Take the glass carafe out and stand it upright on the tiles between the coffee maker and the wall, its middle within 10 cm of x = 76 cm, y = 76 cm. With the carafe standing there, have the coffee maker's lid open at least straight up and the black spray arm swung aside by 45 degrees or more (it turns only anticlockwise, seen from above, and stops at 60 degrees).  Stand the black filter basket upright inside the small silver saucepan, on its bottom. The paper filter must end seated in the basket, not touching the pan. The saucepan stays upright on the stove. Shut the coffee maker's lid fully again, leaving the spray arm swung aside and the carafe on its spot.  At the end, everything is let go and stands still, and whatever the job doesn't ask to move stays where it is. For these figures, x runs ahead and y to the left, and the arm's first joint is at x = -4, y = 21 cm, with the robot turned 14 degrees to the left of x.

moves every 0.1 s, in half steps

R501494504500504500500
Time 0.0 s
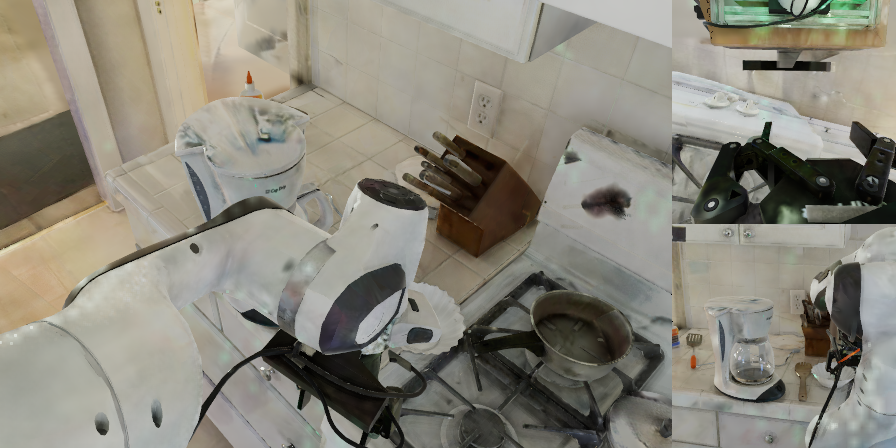C542 R500673342484597483416495554088e442577260

R501486509500510500500
R504466524499524498500
R504446538499538498500
R505418557497556499500
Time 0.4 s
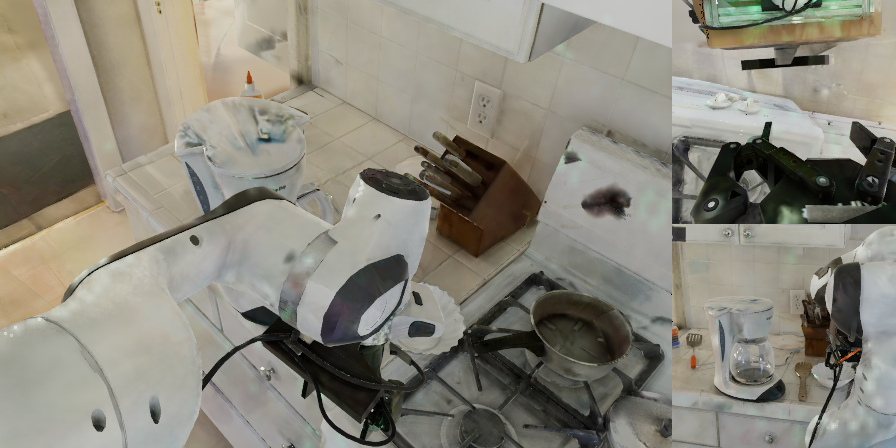C542 R501670345484598486423497564088e442577261

R504396570496570501500
R508380582494582502500
R510372590494590502500
R515382596495592511500
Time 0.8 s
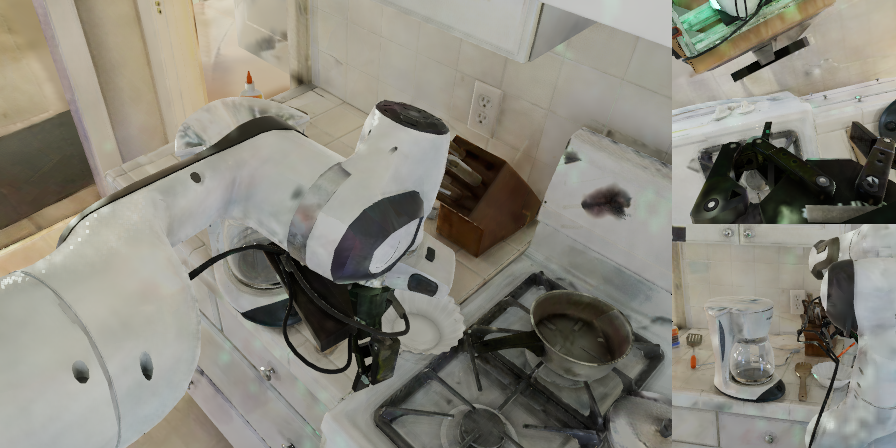C542 R502653356482598494454497589088e443576266

R516394598497594517500
R520418600499592530500
R524436600502590538500
R528458597506586547500
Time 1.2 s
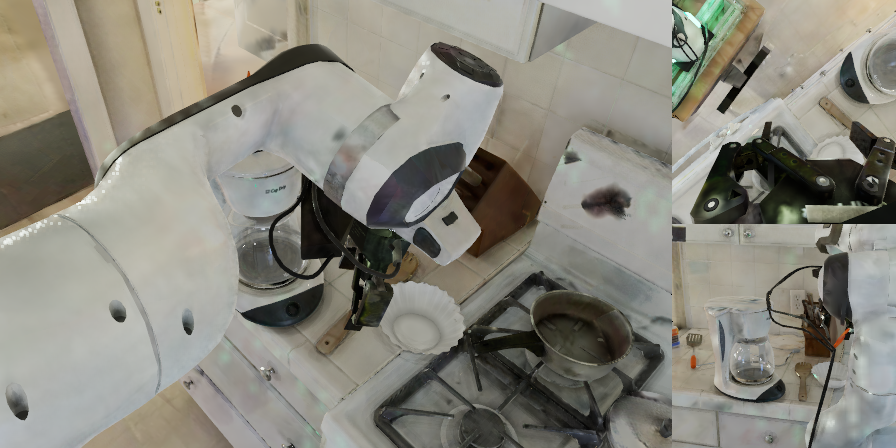C542 R505641370471595508500492600088e448575273

R529472596510582554500
R533480594514580556500
R535482594517578556500
R537484596517578554500
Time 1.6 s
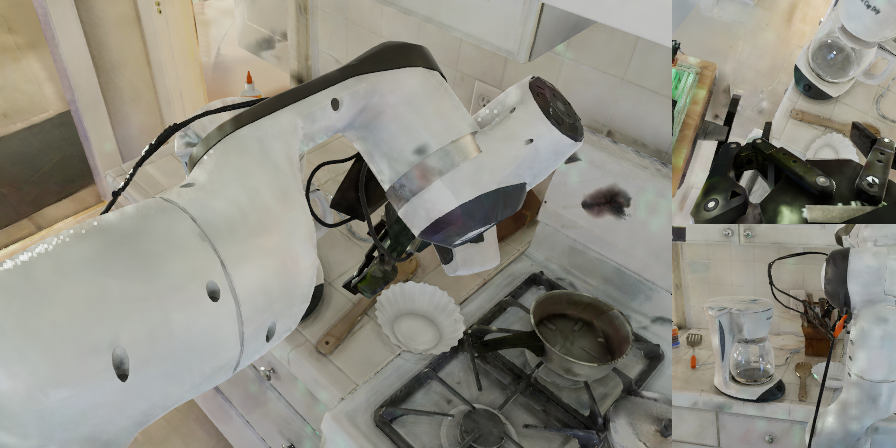C542 R509639384453583530541490591088e455575279

R535484594519578552500
R530488583516570548500
R523492569514562541500
R516494548510548532500
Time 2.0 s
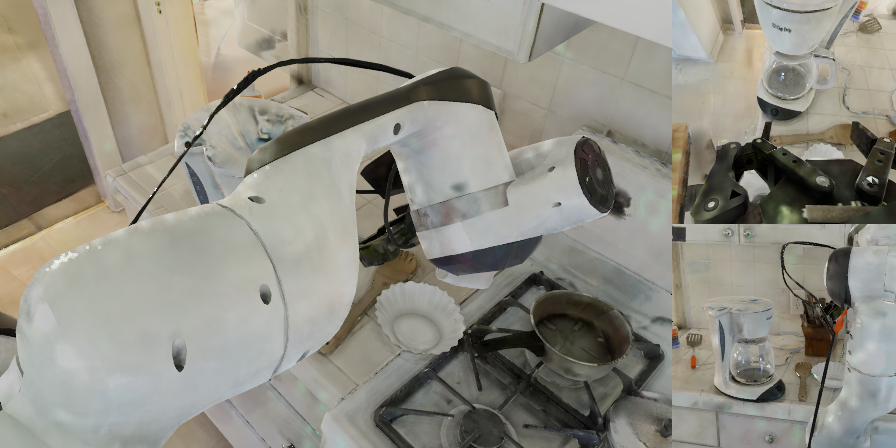C542 R514638397450569553570495571088e458575282

R510496532507536524500
R503496515504522517500
R500496507502514511500
R498496501502510506500
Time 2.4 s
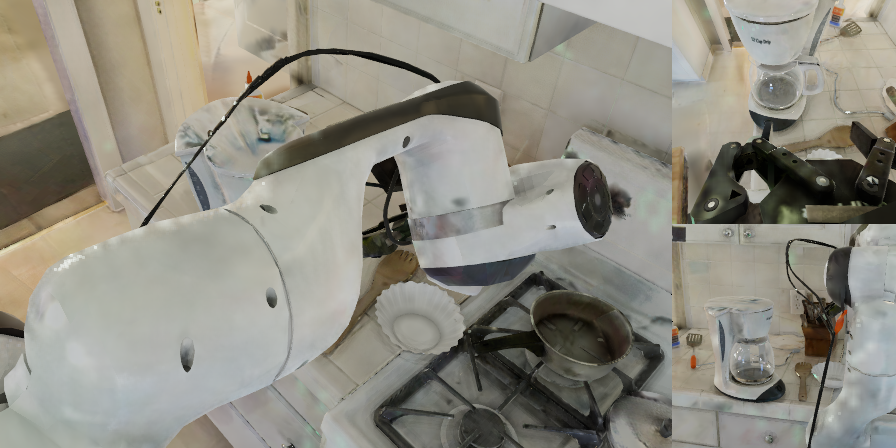C542 R515638400451564559577499564088e458575282

R500494500502508503500
R499494498502506503500
R497494499502506503500
R496496498502506503500
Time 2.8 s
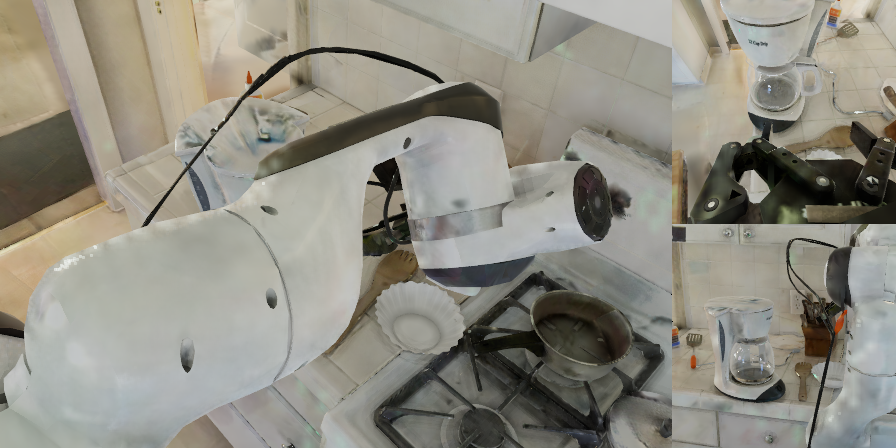C542 R515637400451564560578500563088e458575282

R498496497
R497498495
R498498497
hold
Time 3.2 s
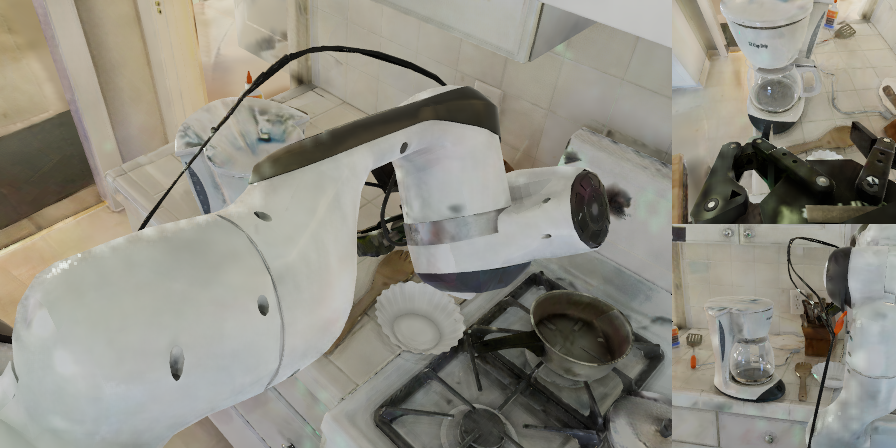C542 R515637400452563561579500561088e457575281

hold
hold
hold
hold
R498508508503500501460
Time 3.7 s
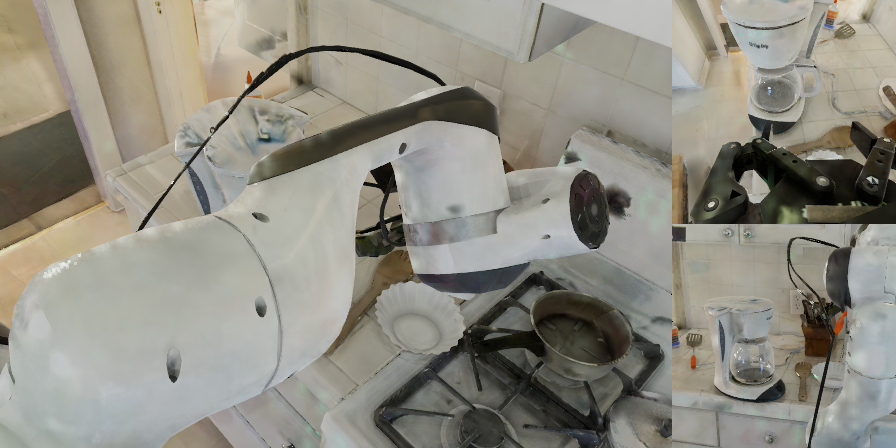C542 R515637399452563562579500561087e457575281

R495514518504502502460
R485536539512504504460
R476556557519508506467
R464584585527510508476
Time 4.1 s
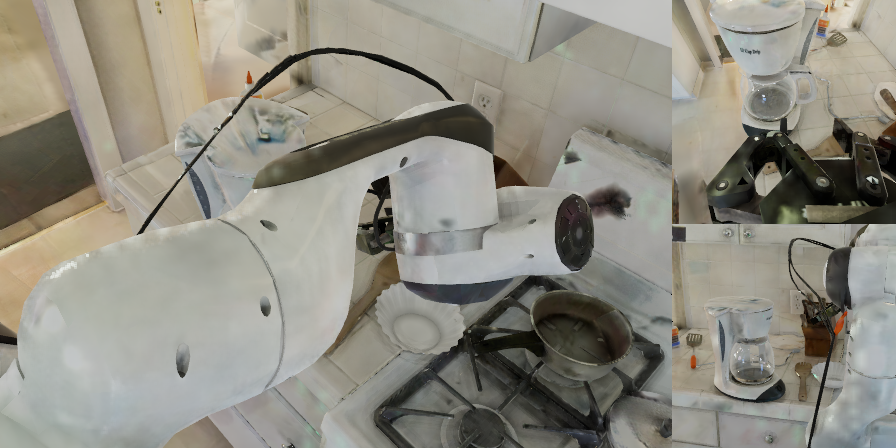C542 R513640405453556568582499557051e457575282

R455606601533512509486
R451620613537514508500
R451624616538516510500
R458612606534514508500
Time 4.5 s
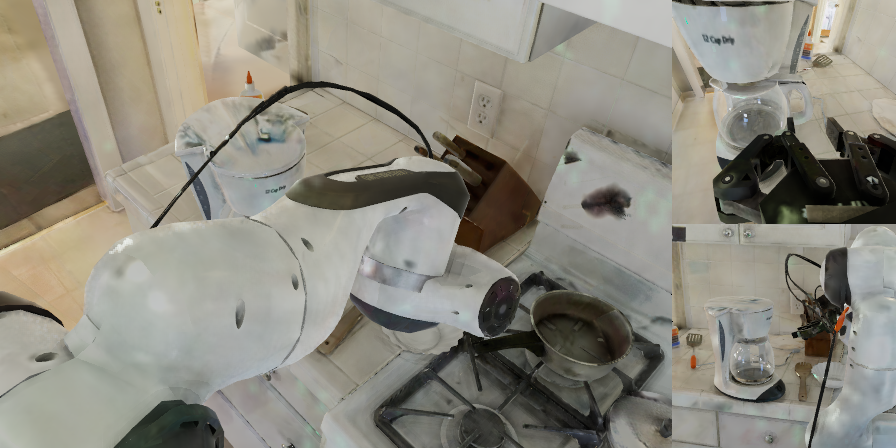C542 R506656420457538582588496548042e461576289

R465596594531512506500
R479568572523508501500
R487544555518504498500
R494520538512502497500
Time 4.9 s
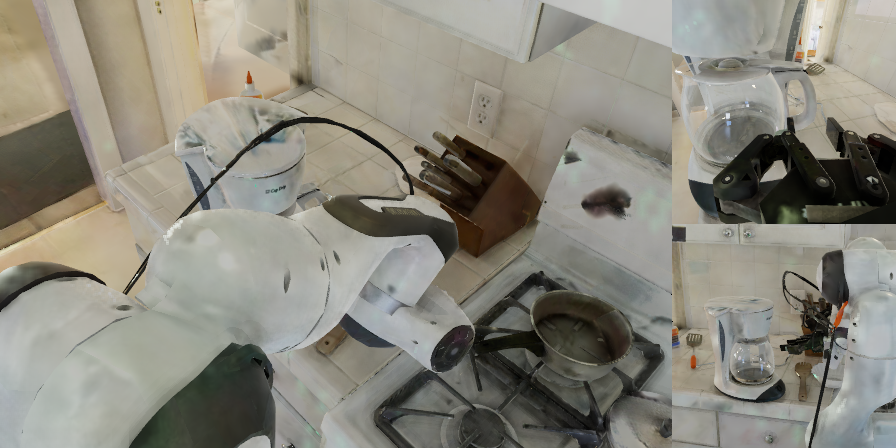C542 R502668429461528588591495542042e467579298

R498502528508500494500
R497494521507498495500
R496492519505496494500
R496492519504496495500
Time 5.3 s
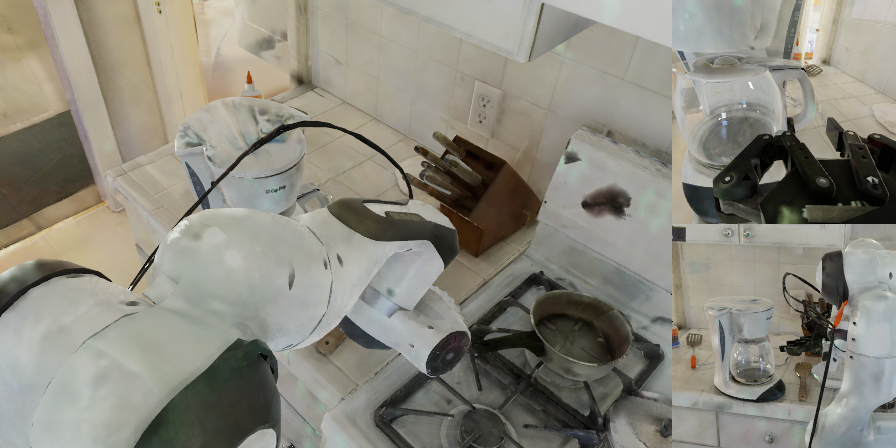C542 R502668430462527588591494541042e467579299

R496492519504496495500
R497494517504496495500
R499500513
R500504507
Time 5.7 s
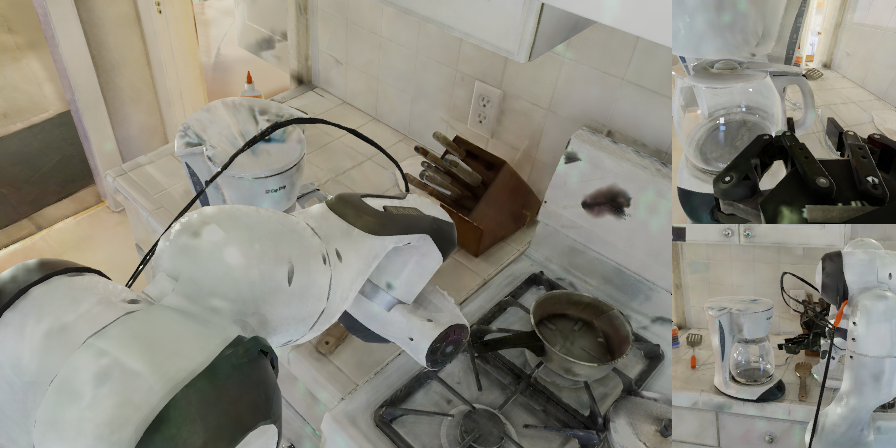C542 R501667432461526588590492542042e467580299

R502506503
hold
hold
hold
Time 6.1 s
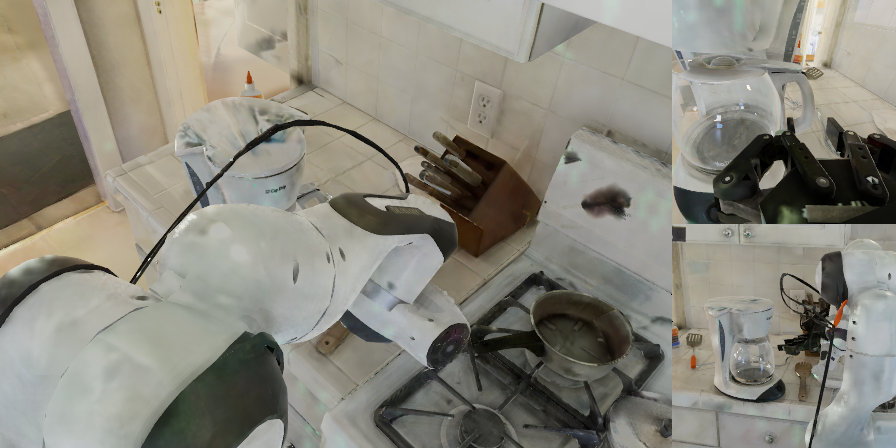C542 R502668432461526588590491543042e468580300

R499496498
R499496498
R499496498
R498498497
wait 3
R497500507500496500500
R497504517502492499500
R495512542505480494500
R495522567508470490500
R492532581508468490500
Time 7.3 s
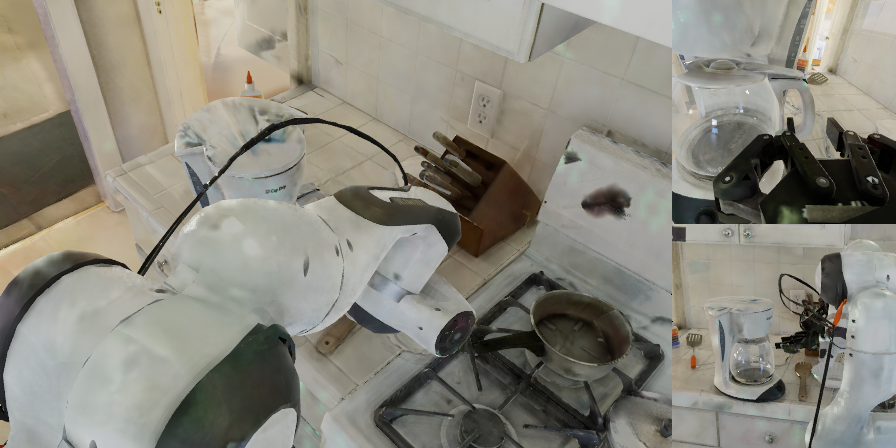C542 R501667437455525586587487549042e470582304

R493540585506468491500
R485540581504478495500
R478536573502484496500
R473528560501490497500
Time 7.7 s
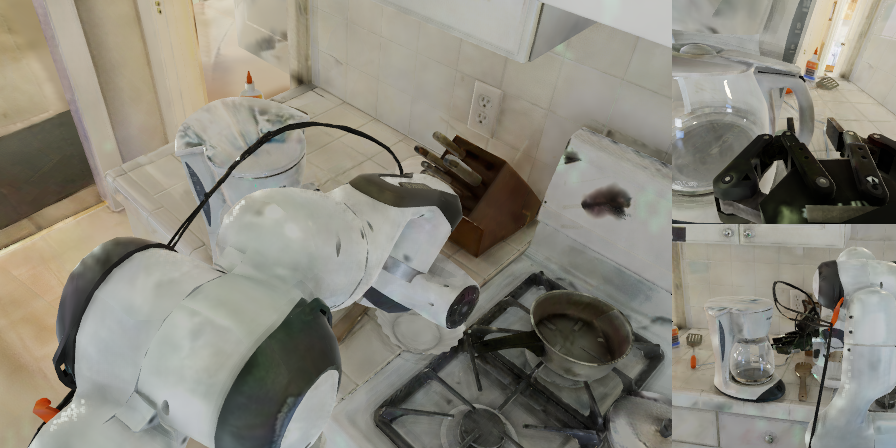C542 R498671447448524582581484556042e476587313

R475522549501494497500
R487516533
R499512520
R506510513
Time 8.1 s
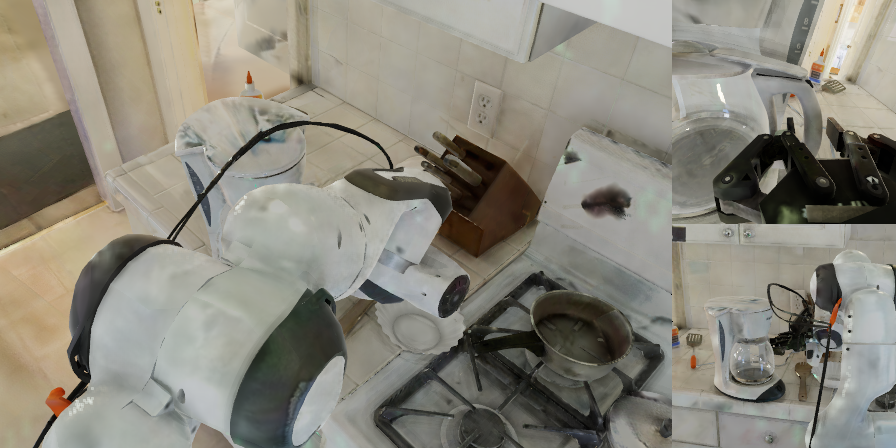C542 R495672451446523581580484558042e477590316

R508510509
R507510507498500497460
R507512507498500497460
R510512500499506498461
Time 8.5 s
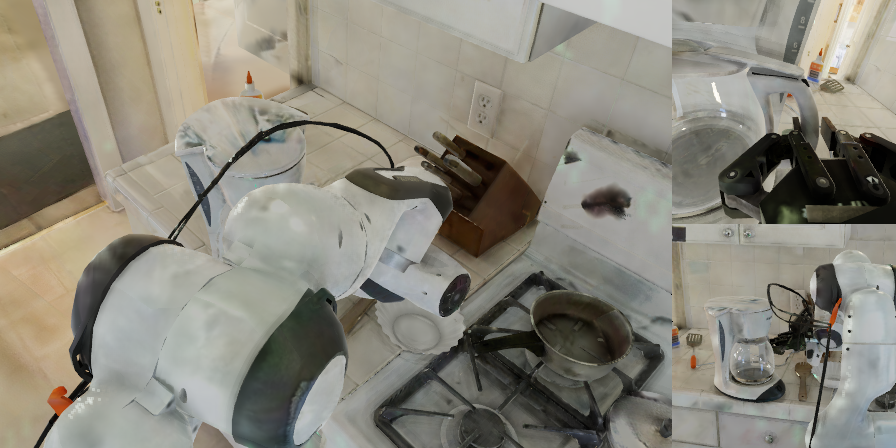C542 R495673452446523581580484558026e477590316

R512510492499512498471
R521506471499528498479
R528506449499544498479
R529506422498558497479
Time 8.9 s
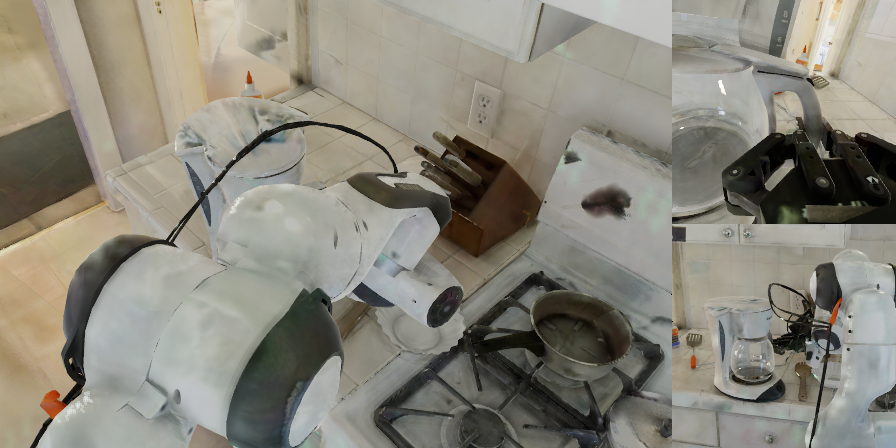C542 R499673452457522588587484546022e475588314

R529504400498566497490
R530504388495570496490
R529504379495570496490
R524502379495568496490
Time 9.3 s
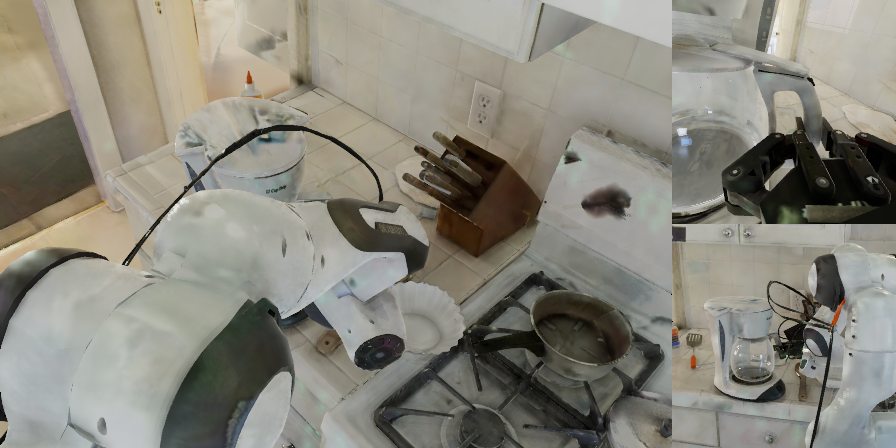C542 R504673442490522597598485513022e467581305

R518502381495564496490
R506502399496548498490
R498502416496534498490
R497502439496520498490
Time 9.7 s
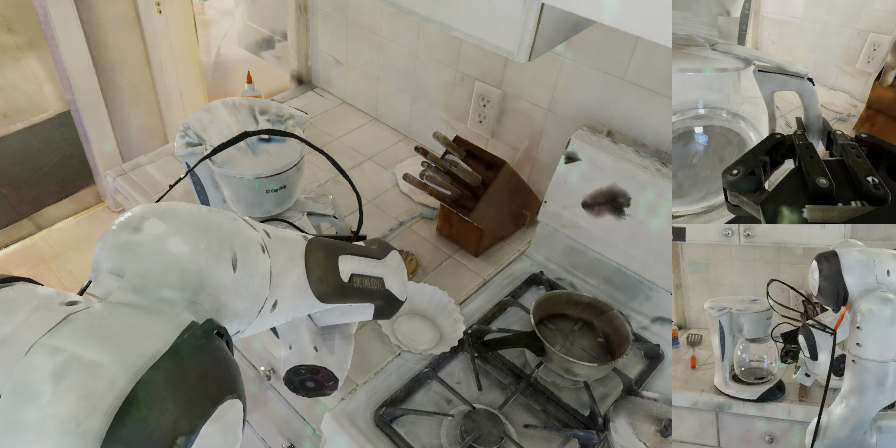C542 R506673431514523596598484489022e461578297

R498502458496512498490
R497502468496506498490
R496502473
R496502476
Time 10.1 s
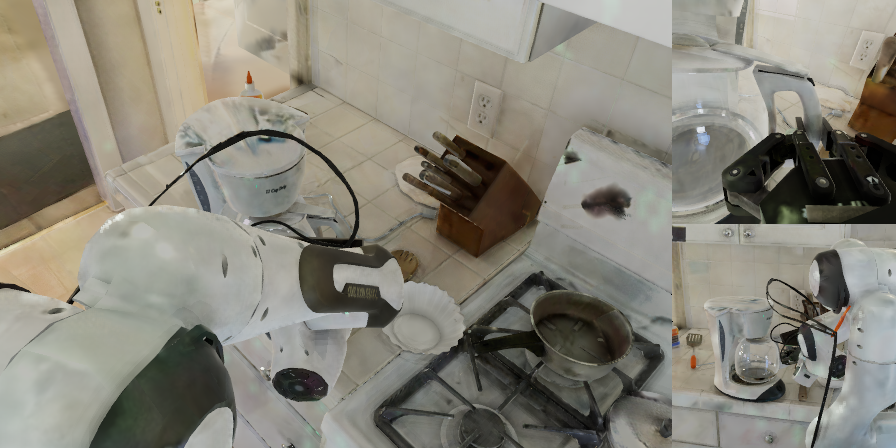C542 R506673429517524596598484486022e460577295

R496502476
R497502478
R496502483
R498502489
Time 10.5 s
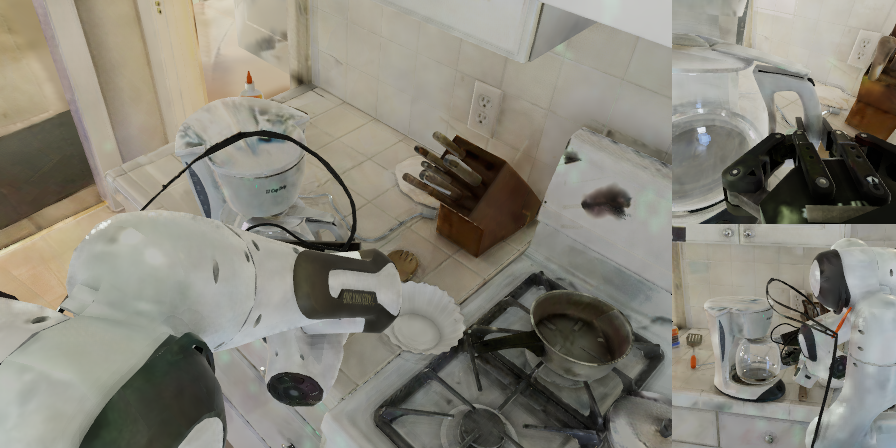C542 R506673427518525595597483486022e459577293

R499504496
hold
R499504503
R501504504
R501504504
R501504504
R501504504
R501504504
R501504504
R501504504
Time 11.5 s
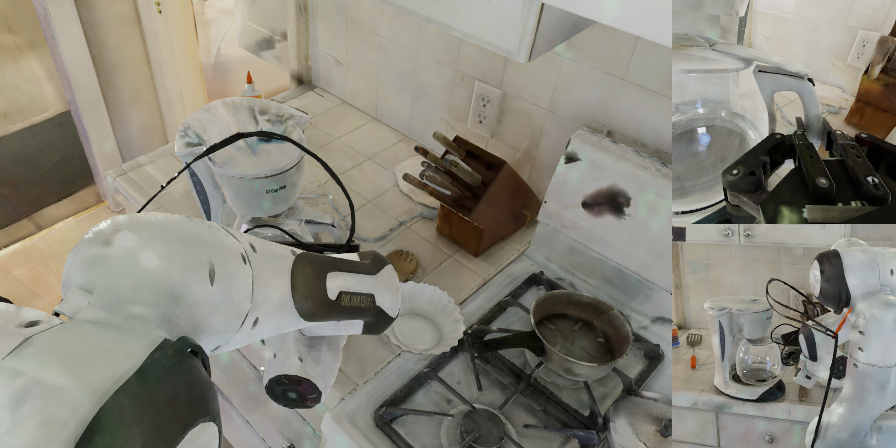C542 R506673426519525595597483485022e458577293

R501504504501500502519
R501502504501500502519
R499504503501492502523
R501496504503484501515
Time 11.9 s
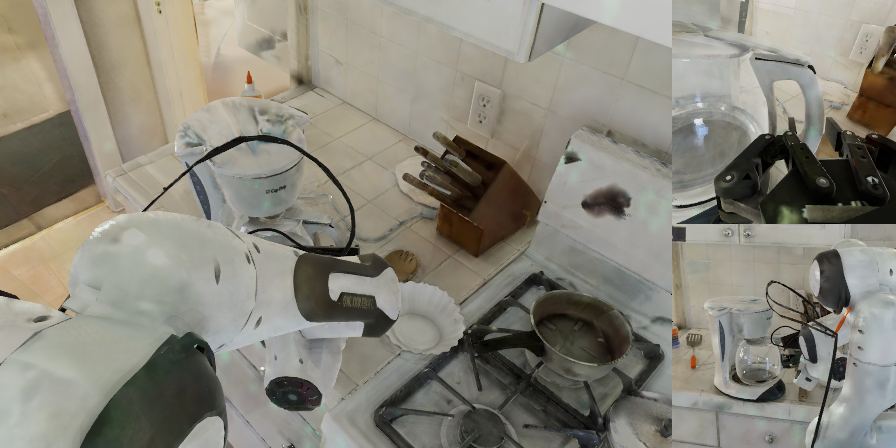C542 R505676426517527595598483487042e459577294

R501484504506462501506
R502474503508444504500
R504472499506426508500
R503476498504416509500
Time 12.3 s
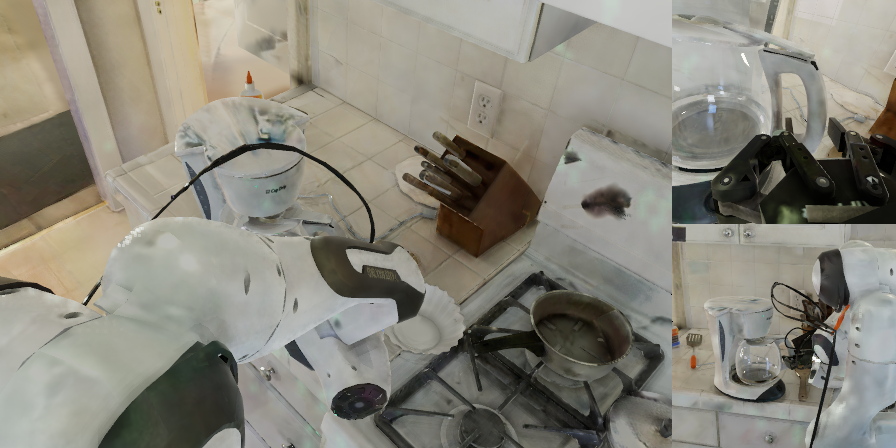C542 R504676425489525596597481516045e463578296

R498480501501410509505
R495488506497408509505
R488494511496406508500
R486498515494404509500
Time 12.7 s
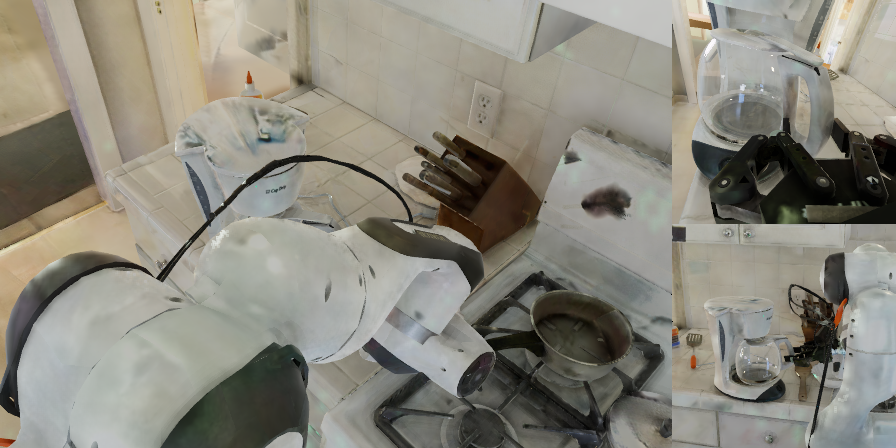C542 R501674424446524581579482558051e473582303

R487500516493410507500
R490504514492414506500
R498504511492432503500
R504500509492448503500
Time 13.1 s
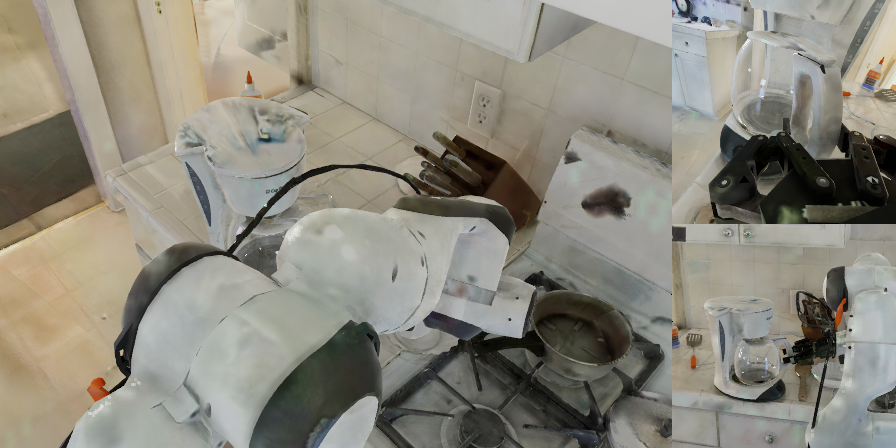C542 R497676425419523554551484584051e485592315

R511494505492468503500
R513486501492482503500
R508480487491490504500
R502474472489494505500
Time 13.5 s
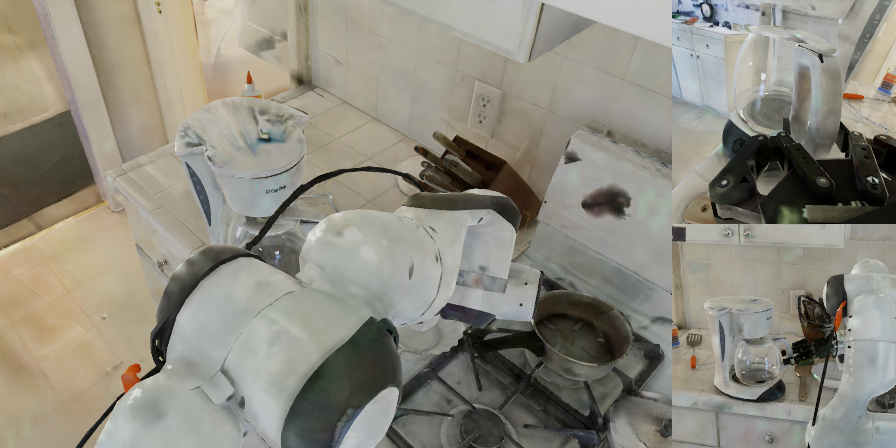C542 R497677426414522547544485588051e489597319

R496470452487496506500
R490468436485498510500
R486466430485498510500
R482464428484500509500
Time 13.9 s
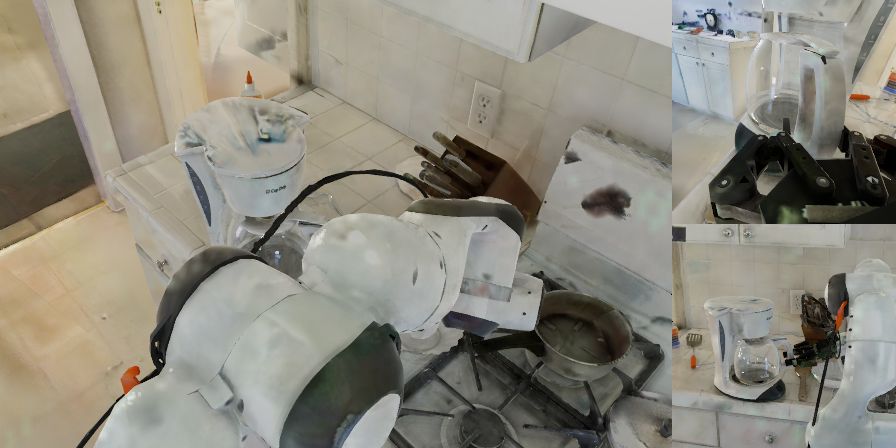C542 R497677421413520545544490589051e489596318

R485466442486500505500
R488468455489498502500
R491470465491498501500
R494472470491498501500
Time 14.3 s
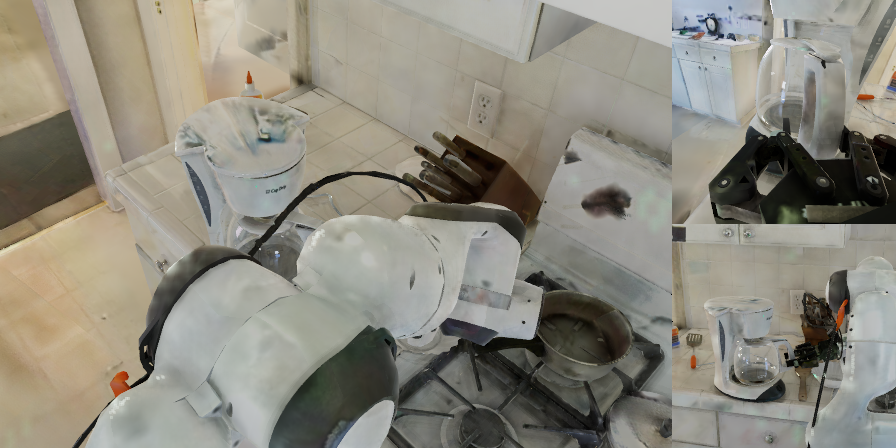C542 R495676418413519546545492589051e488594315

R496474473491498501500
R497474475491498501500
R499476477493498500500
R499480484
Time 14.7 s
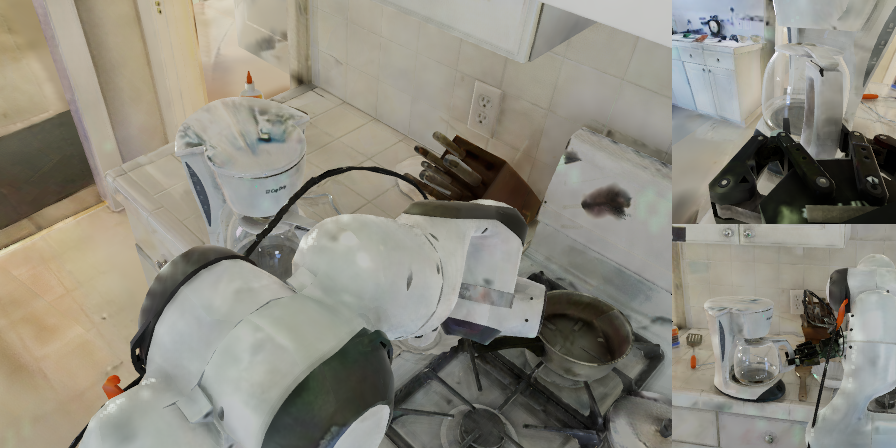C542 R495673416413520544544495590051e487593314

R499490491
hold
R500504500
R501506504
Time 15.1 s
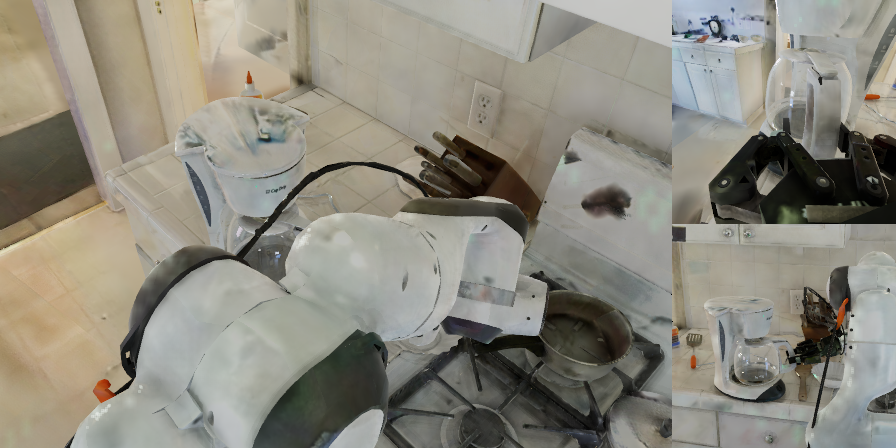C542 R495672414413521544544496590051e486591312

R502506503
R503506505
R503506505
R503506505
R503504505
R503504505
R503502505
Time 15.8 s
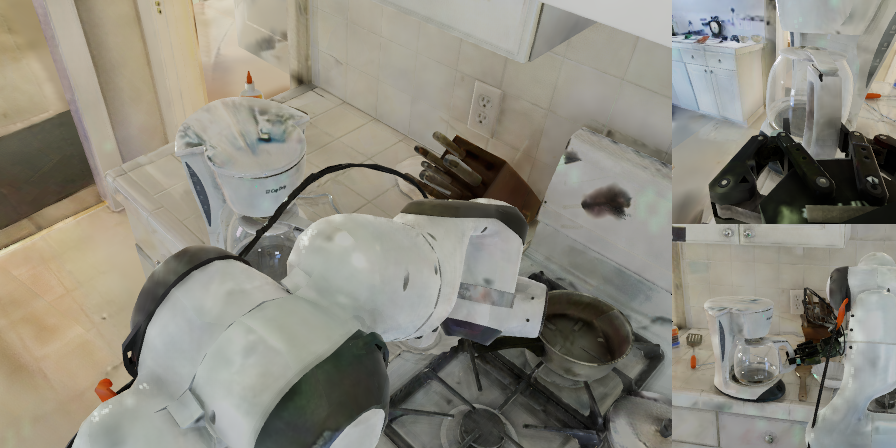C542 R495673414413521544544496590051e486592313

R503500505
R503498505
R503498505
R502498503
hold
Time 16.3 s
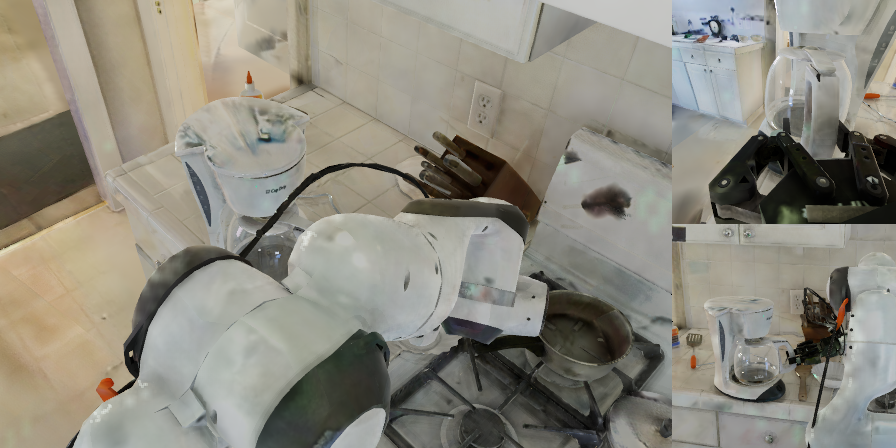C542 R495672415413521544544496590051e486592313

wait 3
R498490504
R497480507499500503500
R496460512497502507500
R495440518495502511500
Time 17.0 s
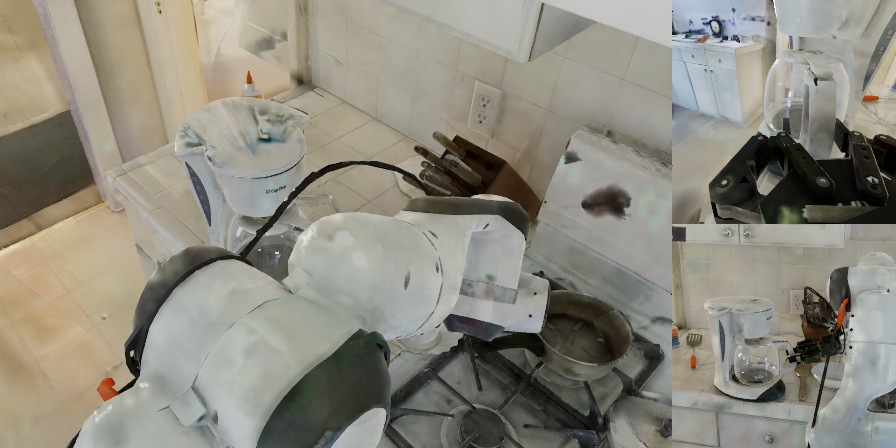C542 R495671415412520544544495590051e486592313

R495438518493504512500
R495440518492504510500
R493456512494504509500
R493468507495504506500
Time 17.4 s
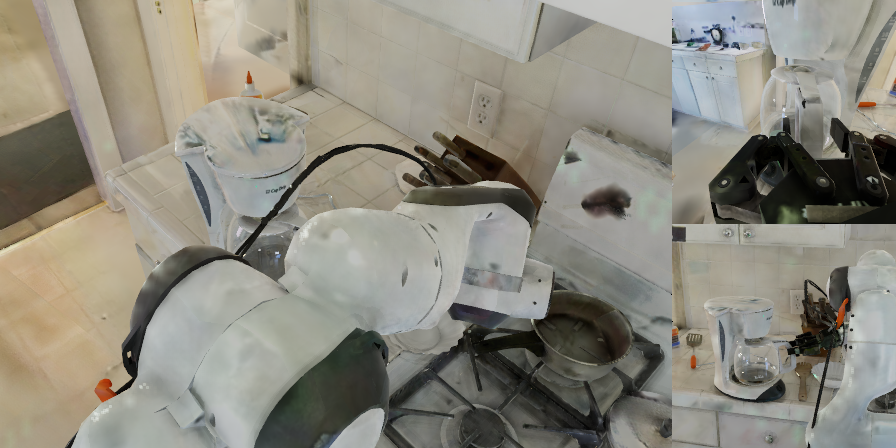C542 R496665417412519543544498590051e486592313

R492478506496504505500
R492482503496504505500
R492482503496504505460
R492482503496504505460
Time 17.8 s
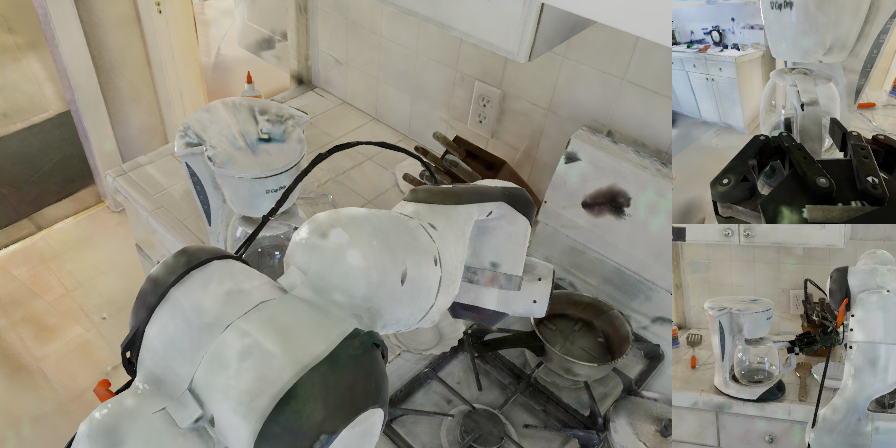C542 R496664418412518544544499590043e486591313

R491484501498502504460
R493488500499502503463
R493494497499502503472
R496496498499502503475
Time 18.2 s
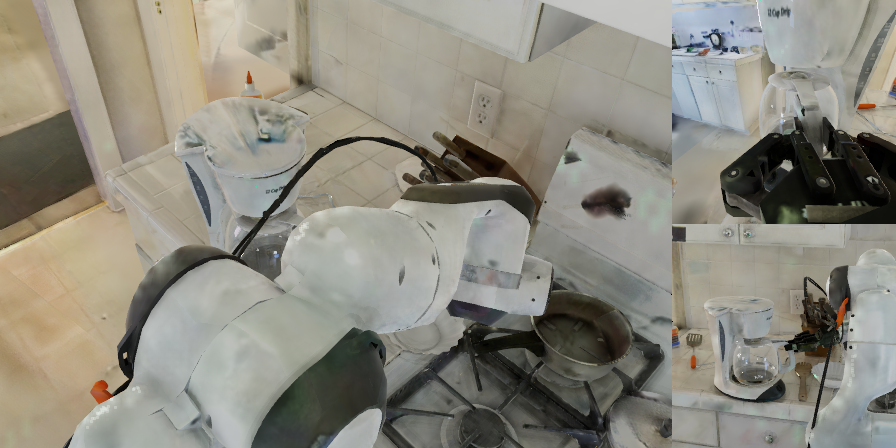C542 R495663418412518544545500589026e485591312

R496496498500502500475
R499496498500502500475
R500496500
R501496502
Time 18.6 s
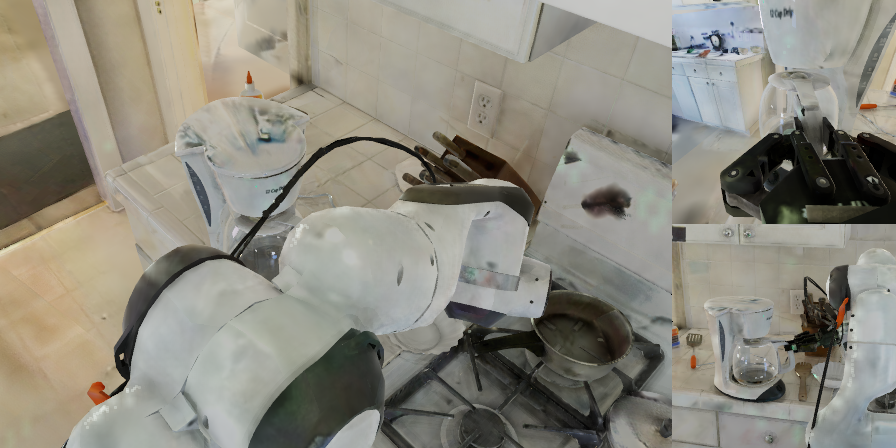C542 R494663417412517544545501589026e485591312

R502496503
R502498503
R502500503
hold
